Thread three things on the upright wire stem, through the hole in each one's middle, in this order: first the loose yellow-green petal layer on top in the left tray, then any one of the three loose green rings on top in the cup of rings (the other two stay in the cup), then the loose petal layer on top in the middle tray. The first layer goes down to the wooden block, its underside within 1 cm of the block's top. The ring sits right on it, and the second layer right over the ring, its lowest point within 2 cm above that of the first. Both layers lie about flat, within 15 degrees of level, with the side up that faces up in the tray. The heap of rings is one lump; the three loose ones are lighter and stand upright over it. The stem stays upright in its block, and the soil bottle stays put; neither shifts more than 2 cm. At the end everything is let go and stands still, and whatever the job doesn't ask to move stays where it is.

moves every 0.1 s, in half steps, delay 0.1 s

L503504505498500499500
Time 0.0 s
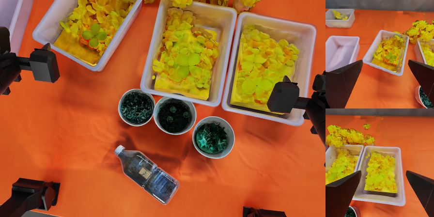C580 R582637286507566575599502489085 L430634305509563578599500488086

L508518520490500499500
L515536537481498500500
L523556552472498501500
L530574561466498501500
L533590564463498502500
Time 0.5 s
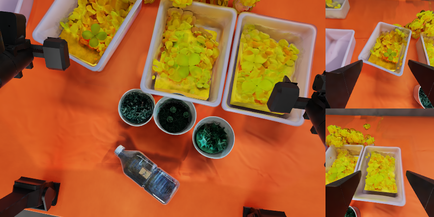C580 R582637286507566575599502489085 L434643313509574567599499488086

L536602561461498504500
L537608555461496504500
L533606545465496505500
L527596532470496507500
L522574522477498505500
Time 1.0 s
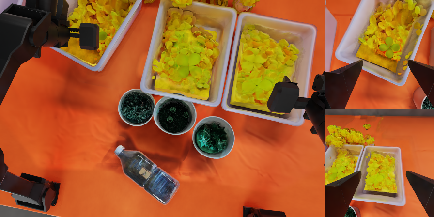C580 R582637286507566575599502489085 L443669326504592539600499491086

L511546512486498504500
L504516506
hold
hold
hold
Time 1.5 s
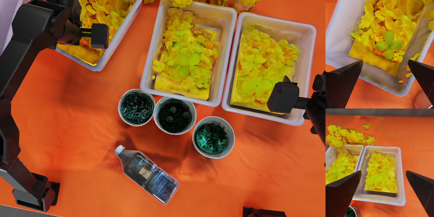C580 R582637286507566575599502489085 L445678328502595531600501492086

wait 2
L504506506500500500495
L513512511502500501495
L515518511500500500495
L514522509500500500495
L511520510500498500495
L512522508500498500495
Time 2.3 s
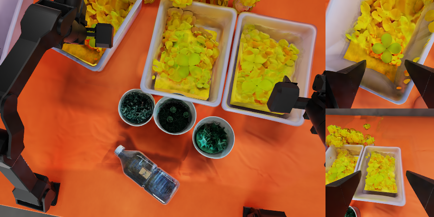C580 R582637286507566575599502489085 L448681330502595531600501493073

L511524506500500500495
L507526504500500500495
L503526503500498500495
L502526501500498500495
L500528500500500500495
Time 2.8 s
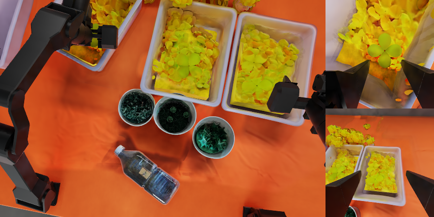C580 R582637286507566575599502489085 L450687331501595532600501494061

L500528500498500499495
L501522498498500499495
L501518498500500500495
L501514498500500500495
L502510501
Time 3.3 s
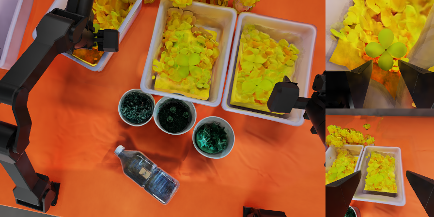C580 R582637286507566575599502489085 L450692331501595532600501494048

L500506500
L501506498
L501504498500502500495
L501502498500500500495
L500500500500500500495
